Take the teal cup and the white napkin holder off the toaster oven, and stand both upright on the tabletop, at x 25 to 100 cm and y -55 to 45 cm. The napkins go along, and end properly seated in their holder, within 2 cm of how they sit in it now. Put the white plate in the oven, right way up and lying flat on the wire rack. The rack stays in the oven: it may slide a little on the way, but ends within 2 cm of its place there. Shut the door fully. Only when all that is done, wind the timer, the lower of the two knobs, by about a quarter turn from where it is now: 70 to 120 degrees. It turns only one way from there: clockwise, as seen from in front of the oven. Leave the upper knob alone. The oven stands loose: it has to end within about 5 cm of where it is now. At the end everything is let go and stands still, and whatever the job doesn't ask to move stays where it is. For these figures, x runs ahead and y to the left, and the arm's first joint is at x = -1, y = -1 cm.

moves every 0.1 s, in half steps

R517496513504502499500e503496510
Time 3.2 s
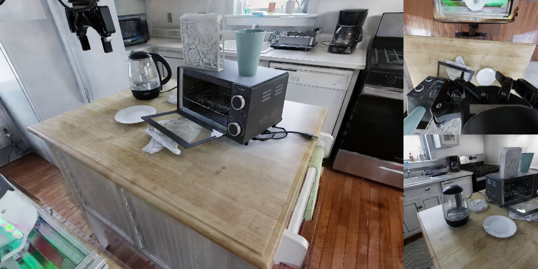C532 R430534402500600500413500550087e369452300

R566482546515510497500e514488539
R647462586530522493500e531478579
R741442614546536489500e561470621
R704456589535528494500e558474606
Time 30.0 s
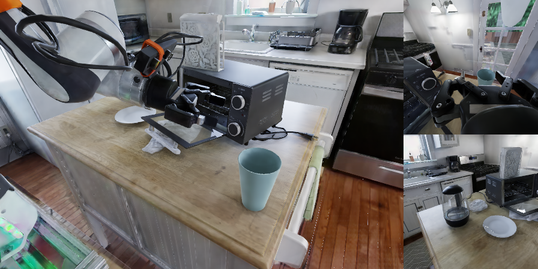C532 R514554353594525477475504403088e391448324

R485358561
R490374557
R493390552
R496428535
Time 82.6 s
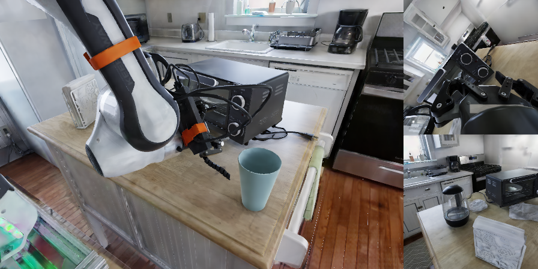C532 R515579383573516566534575444088e423458329

R477470489
R485484493
R491488494
R494488495
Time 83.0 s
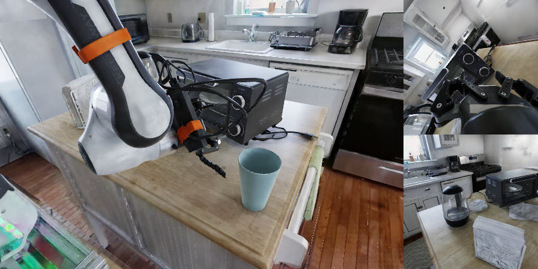C532 R513577383573516566534575444088e420457328

R495488496
R498488497
R498492497
R499496498
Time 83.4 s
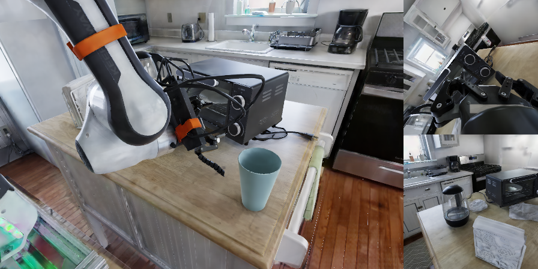C532 R513576382573516566535575444088e419456328

hold
hold
hold
hold
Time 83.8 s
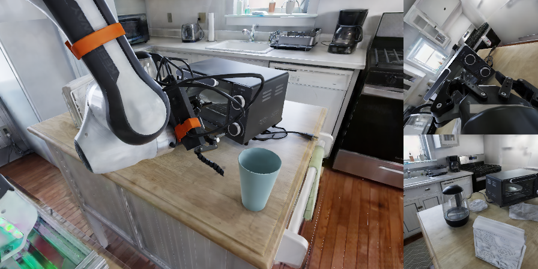C532 R513576382573516566535575444088e418456328

hold
hold
hold
hold
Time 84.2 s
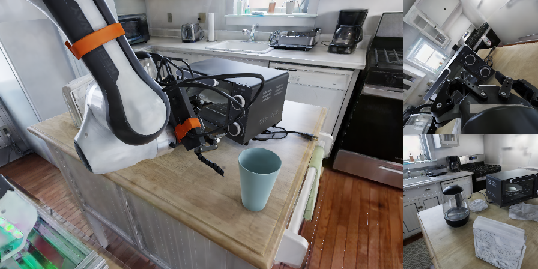C532 R513576382573516566535575444088e418456328

hold
hold
hold
hold
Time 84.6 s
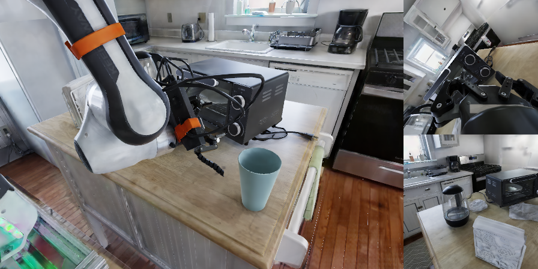C532 R513576382573516566535575444088e418456328

done
